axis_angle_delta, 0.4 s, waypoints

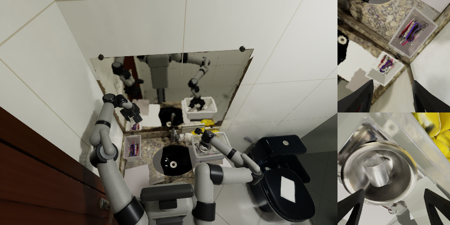R 397 -318 158, 13 -7 -99, 73 -67 15, 75. L 476 194 416, 0 0 -100, -58 82 0, 48. Camera -93 -5 1182, 62 -4 -79, -8 -100 -2

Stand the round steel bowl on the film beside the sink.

right position: -0.9 0.9 -4.0; rotation: 0.61 0.42 -0.68 1.9; gripper: 6.2
left position: 0.0 0.0 0.0; gripper: 4.8
